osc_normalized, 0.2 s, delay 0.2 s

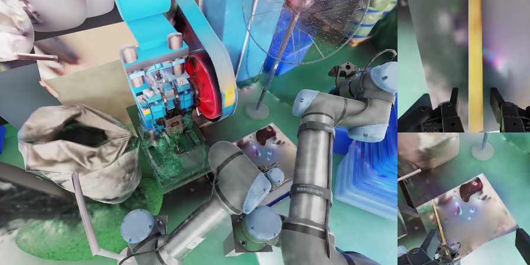R 373 -463 485, 48 -1 -87, -2 -100 0, 87. L 260 -350 -137, 13 5 -99, 31 -95 0, 39. Camera -158 22 1089, 57 -3 -82, -3 -100 1

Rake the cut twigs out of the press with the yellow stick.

[0.000, 0.000, 0.000, 0.000, 0.000, 0.000, -1.00, -0.001, 0.000, 0.005, 0.000, 0.000, 0.000, 1.00]
